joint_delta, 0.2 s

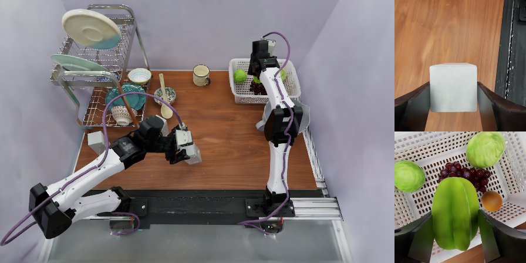R joints 6 133 131 -42 26 13, 594 -308 188, 69 -37 -63, -37 -92 13, 55. L joints -44 60 49 -24 27 24, 179 40 212, 20 -84 -51, -98 -18 -10, 57. Camera -160 5 965, 48 -1 -88, 0 -100 1

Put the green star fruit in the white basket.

R502514433595416465460 L500500500500500500460
